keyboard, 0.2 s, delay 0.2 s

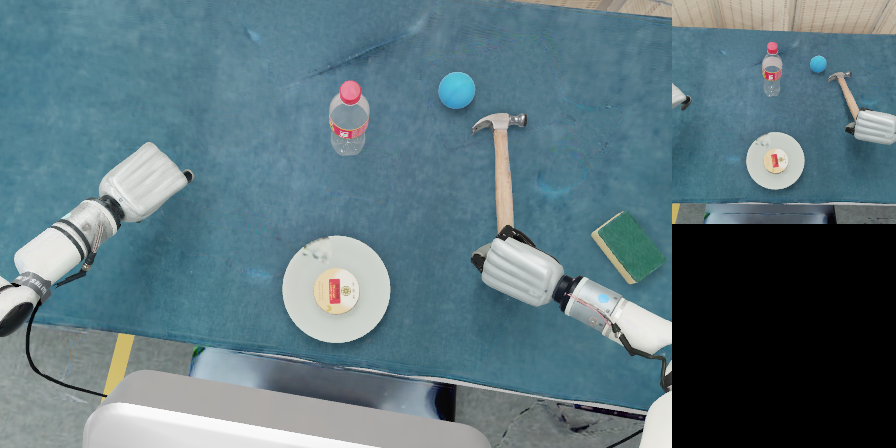R 271 1006 151, 13 95 27, -99 11 10, 27, tips -32 100 113, -52 125 135, -39 79 76, -54 83 61, -64 75 55. L -266 958 225, -2 100 2, 73 0 68, 41, tips -3 86 132, 13 123 148, 18 84 88, 28 75 78, 50 74 68. Camera 1107, 0 98 19, 100 0 0

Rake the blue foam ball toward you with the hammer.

R> a11 r1 w30 e3 x26 L> z5
